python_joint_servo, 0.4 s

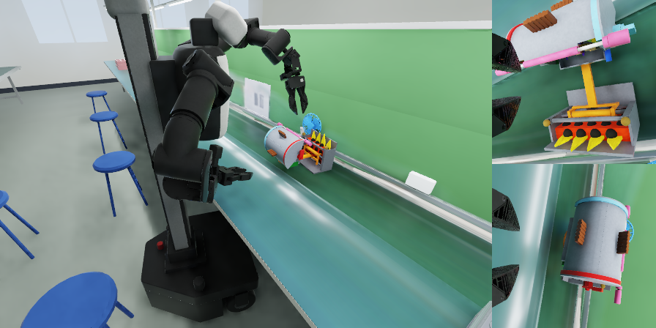R joints 40 -60 50 -117 0 -28 -45, 155 -126 99, 86 41 -29, 45 -89 7, 40. L joints -116 36 -105 -108 -114 -54 33, 465 31 298, 13 -35 -93, 99 -2 15, 28. Camera -78 -940 647, 23 83 -51, 96 -27 0
right.servo_j([0.704, -1.052, 0.877, -2.045, 0.005, -0.493, -0.789])
right.gripper.move(0.040)
left.servo_j([-2.020, 0.627, -1.833, -1.893, -1.984, -0.943, 0.574])
left.gripper.move(0.028)

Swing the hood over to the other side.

right.gripper.move(0.041)
left.servo_j([-2.008, 0.637, -1.860, -1.792, -2.063, -0.830, 0.710])
